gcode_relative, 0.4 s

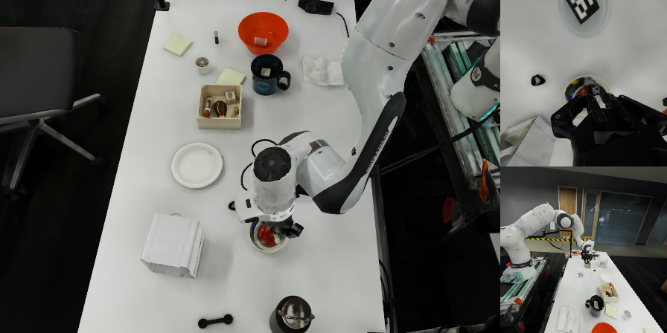R 569 305 69, -9 7 -99, -80 59 11, 24. Camera 659 591 1012, -3 -45 -89, -100 6 0

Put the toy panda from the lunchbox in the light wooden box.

G91 G1 X0.4 Y2.0 Z-0.4 A-0.2 B-0.2 C0.4 S0.0
